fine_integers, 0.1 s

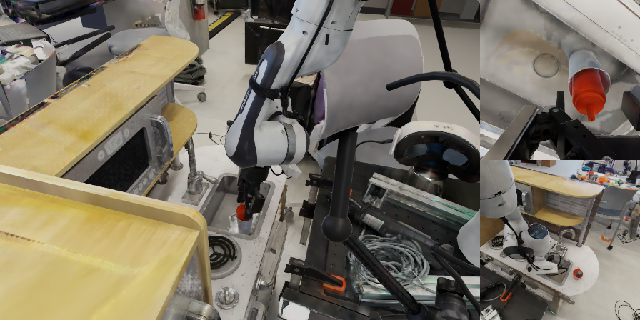R 535 -107 27, 14 11 -98, -59 81 1, 62. Camera 315 546 698, 27 -76 -59, -94 -34 0
53456,-10749,2658,-9172,28231,948,6246

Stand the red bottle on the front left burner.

53818,-10718,1673,-9259,28187,931,6265
